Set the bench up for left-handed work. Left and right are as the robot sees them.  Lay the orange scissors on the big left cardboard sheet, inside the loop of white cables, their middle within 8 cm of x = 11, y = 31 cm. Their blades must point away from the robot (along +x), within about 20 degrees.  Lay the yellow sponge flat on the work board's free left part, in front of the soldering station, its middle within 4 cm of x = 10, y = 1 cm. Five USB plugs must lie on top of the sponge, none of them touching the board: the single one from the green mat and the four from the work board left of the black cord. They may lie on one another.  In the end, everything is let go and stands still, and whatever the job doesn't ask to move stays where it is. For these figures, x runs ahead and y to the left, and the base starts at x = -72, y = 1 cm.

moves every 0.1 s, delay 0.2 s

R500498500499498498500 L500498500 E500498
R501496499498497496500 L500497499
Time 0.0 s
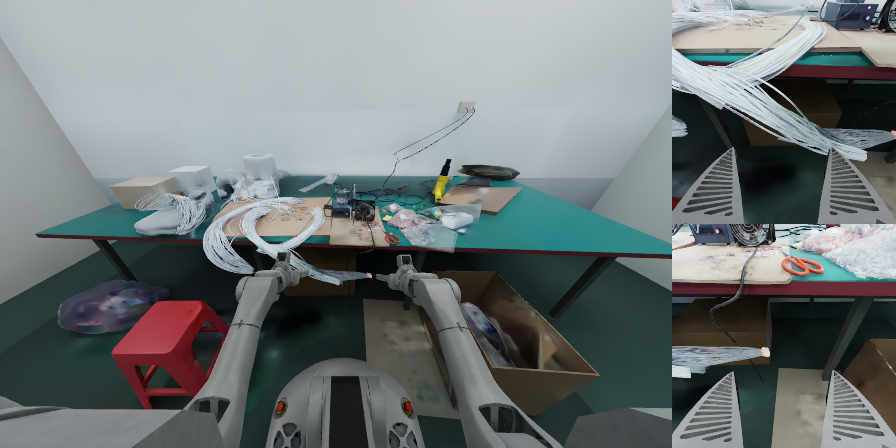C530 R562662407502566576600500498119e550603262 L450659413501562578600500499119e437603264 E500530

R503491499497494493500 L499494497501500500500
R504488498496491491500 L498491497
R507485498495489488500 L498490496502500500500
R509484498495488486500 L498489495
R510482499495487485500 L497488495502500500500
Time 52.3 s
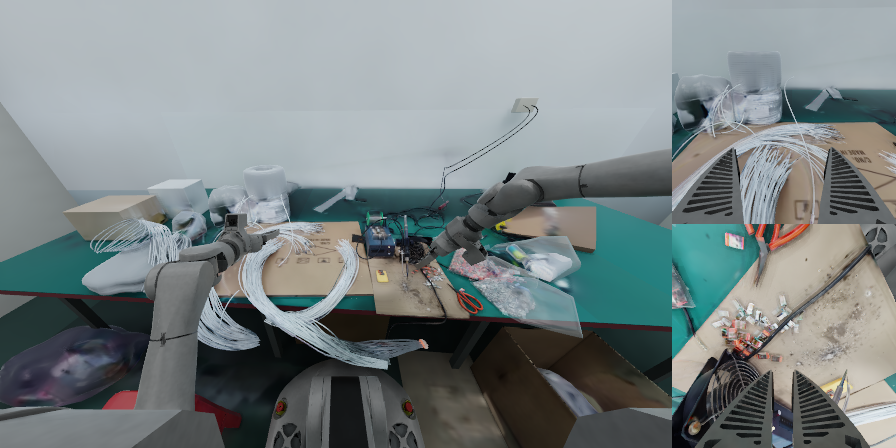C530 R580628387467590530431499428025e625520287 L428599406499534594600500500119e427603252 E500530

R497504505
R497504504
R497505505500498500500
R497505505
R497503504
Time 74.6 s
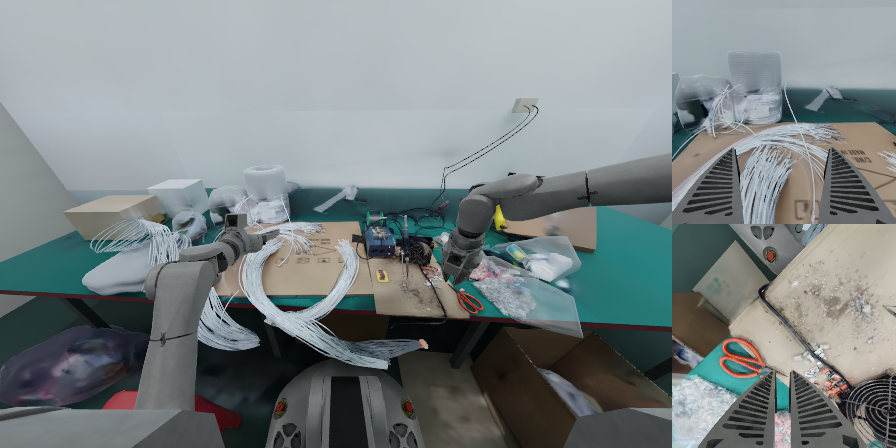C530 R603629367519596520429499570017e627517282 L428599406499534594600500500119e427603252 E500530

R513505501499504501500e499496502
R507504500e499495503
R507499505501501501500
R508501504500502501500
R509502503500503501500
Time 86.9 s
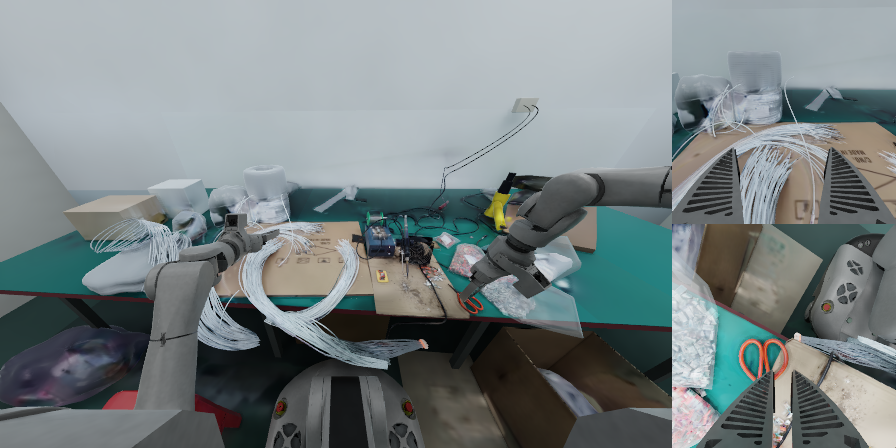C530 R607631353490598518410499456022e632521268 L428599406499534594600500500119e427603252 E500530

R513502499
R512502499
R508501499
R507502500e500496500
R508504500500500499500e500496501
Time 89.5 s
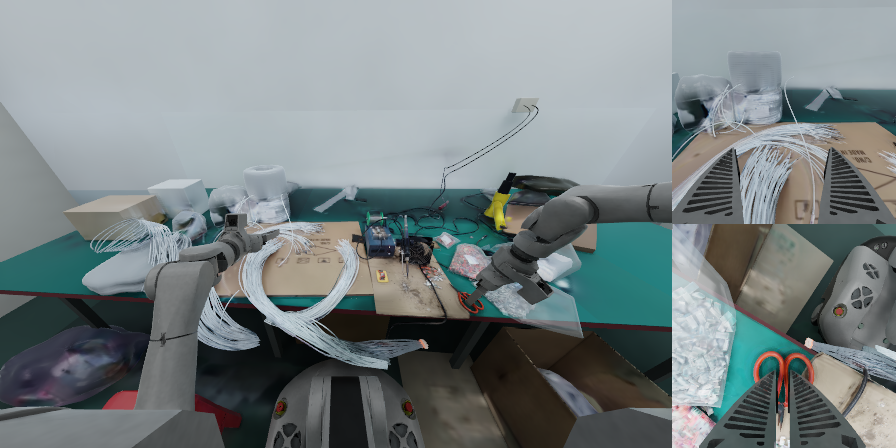C530 R615641355489598518412499452014e632521270 L428599406499534594600500500119e427603252 E500530

R502493500
R501486499
R502481496
R503480494
R502487496
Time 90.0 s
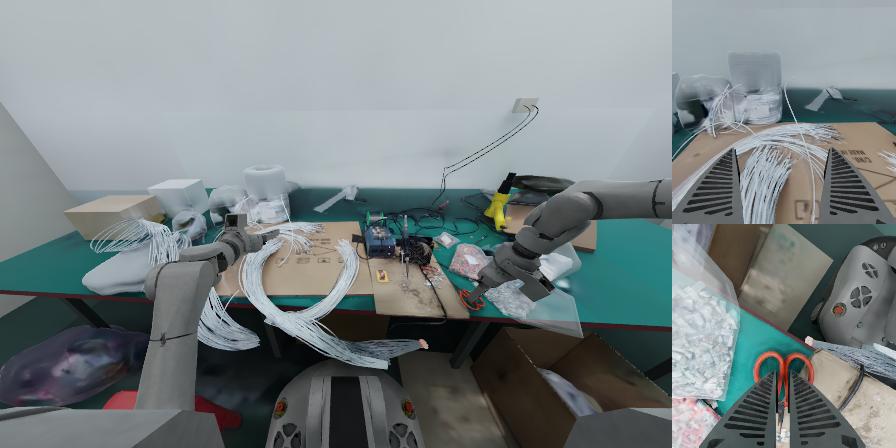C530 R616638355489598518412499452014e632521269 L428599406499534594600500500119e427603252 E500530

R500495498e501505496
R500500497e500505498
R500502496
R500502496
R501501497
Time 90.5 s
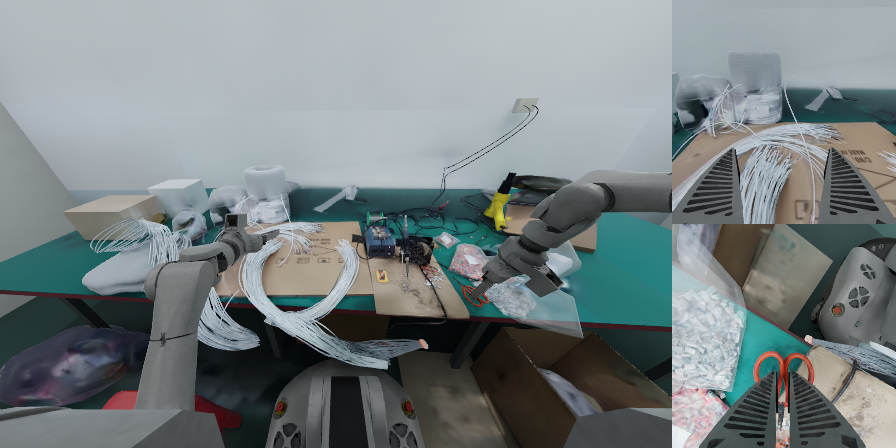C530 R616633355489598519412499452014e633521267 L428599406499534594600500500119e427603252 E500530

R501501497
hold
hold
hold
hold
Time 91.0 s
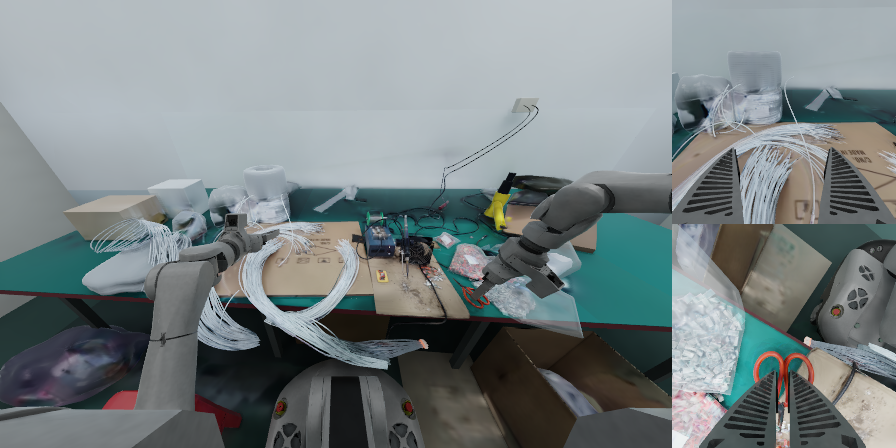C530 R616634354489598518412499452014e633522266 L428599406499534594600500500119e427603252 E500530

R490496499501501500490
R481491498
R470486499502502502490
R468485500503502502490
R466485499503502502490
R466485500503502501490
R466486500502502501490e499490503
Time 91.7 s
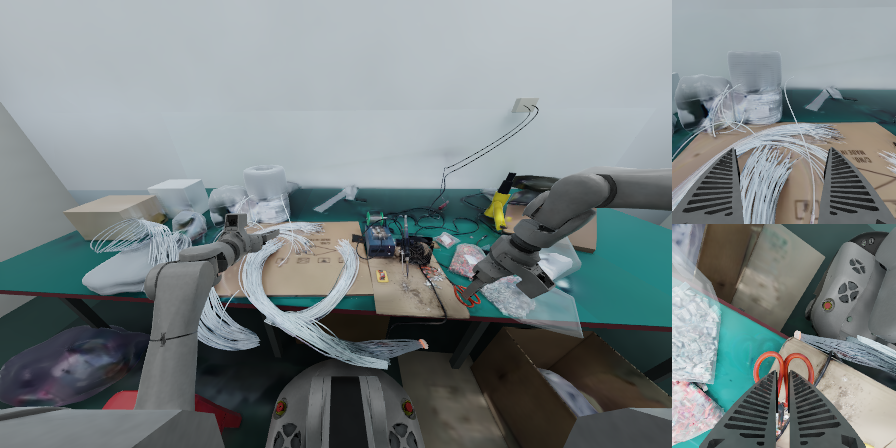C530 R605630352488597520411499454014e633522265 L428599406499534594600500500119e427603252 E500530

R466486500502502501490e499486505
R467485504503502500490
R466486505503502501490
R465488505503502501490
R465489504503503501490
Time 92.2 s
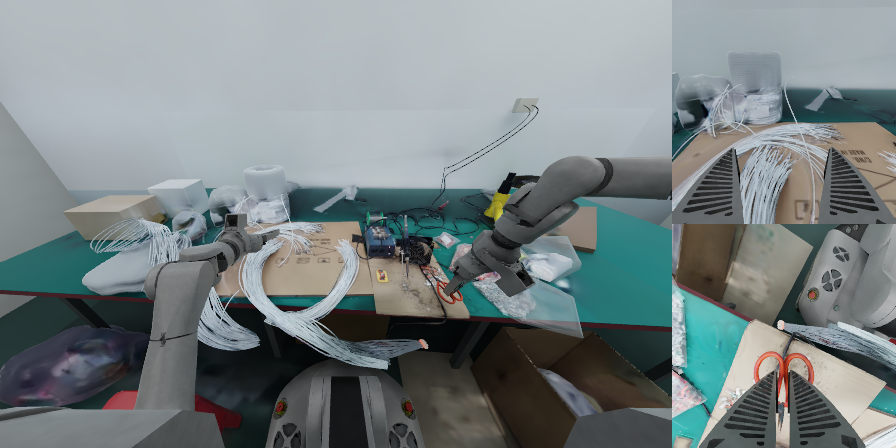C530 R588623351488596524409499458014e632518267 L428599406499534594600500500119e427603252 E500530

R464491504502503500490
R464492505502503500490
R465494505501503500490
R465494506501503500490
R465496507501504500490
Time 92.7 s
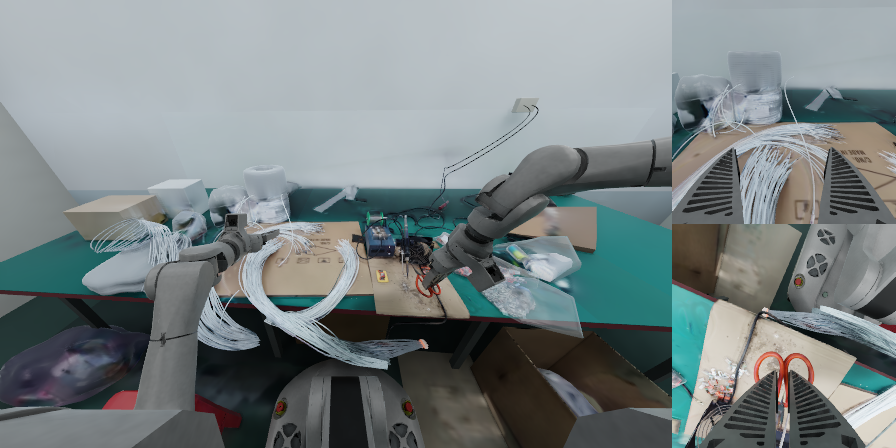C530 R570618353488595528407499463014e630511274 L428599406499534594600500500119e427603252 E500530

R465497507500504500490
R465498507500504500490
R466499508500504500490
R465500508500504500490
R466501510500505499490
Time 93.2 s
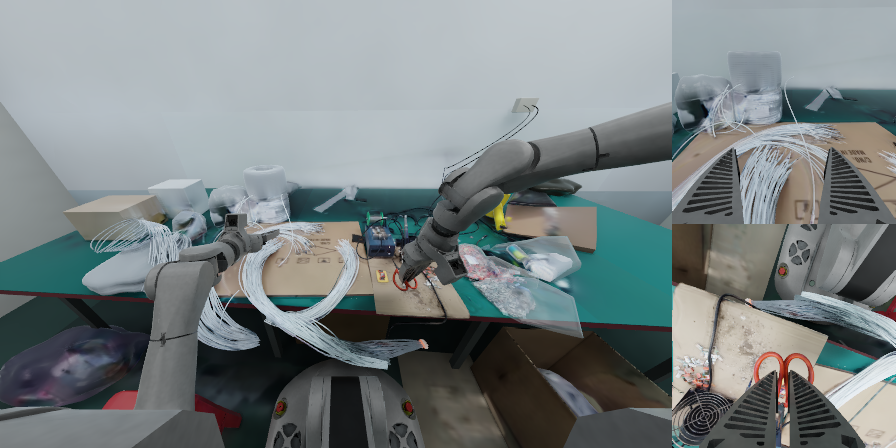C530 R552615356489595529405499469014e622504287 L428599406499534594600500500119e427603252 E500530

R466501511499505499490
R466501511499505499490
R467502512499505499490e472503528
R466502512499505499490e472506526
R467505510499505500490
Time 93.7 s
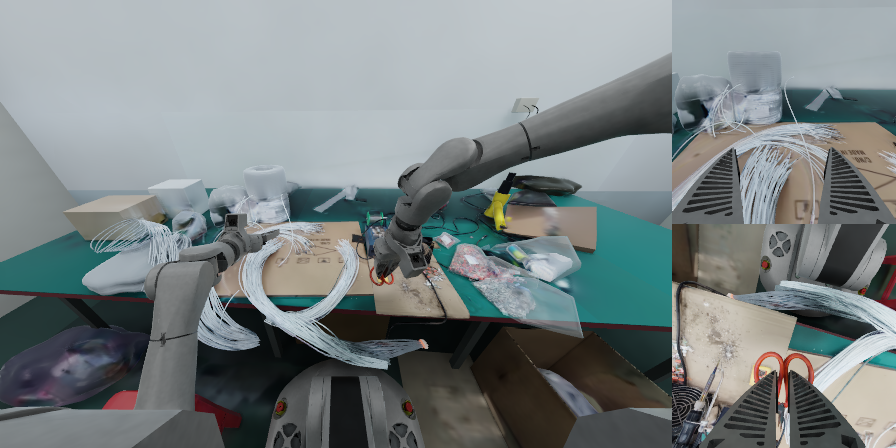C530 R535614361492595529403499476014e609500301 L428599406499534594600500500119e427603252 E500530

R466504510499505500490
R466503511499505500490
R465503511499505499490
R465504510498505499490
R464504510498504500490
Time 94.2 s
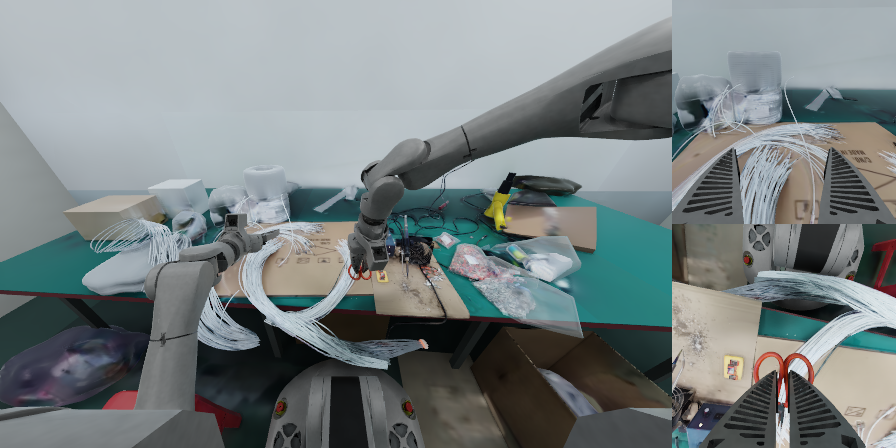C530 R518614366495596528401499484014e594502313 L428599406499534594600500500119e427603252 E500530

R465505510498504500490
R465506509498504500490
R465509509498504500490
R465511508498504499490
R466514506498503499490
